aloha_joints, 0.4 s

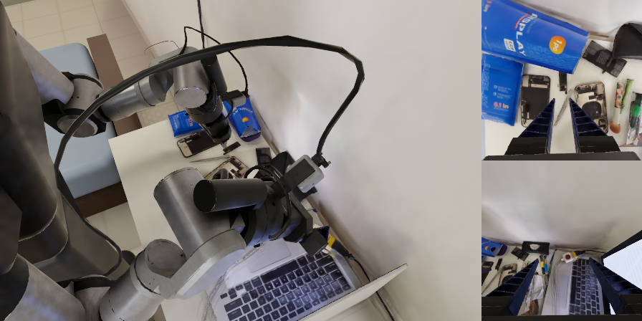R joints -11 -7 -7 -137 -14 88 -92, 438 -220 224, 79 12 -60, 13 -99 -3, 103. L joints -28 2 -11 -96 -2 100 60, 404 125 51, 28 5 -96, 17 -99 0, 30. Camera 200 -414 761, 26 52 -81, 90 -44 0
[-0.493, 0.027, -0.194, -1.670, -0.040, 1.742, 1.052, 0.29, -0.193, -0.121, -0.121, -2.395, -0.251, 1.536, -1.601, 1.00]

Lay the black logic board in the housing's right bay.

[-0.528, 0.091, -0.263, -1.618, 0.038, 1.722, 0.956, 0.28, -0.193, -0.121, -0.121, -2.395, -0.251, 1.536, -1.601, 1.00]
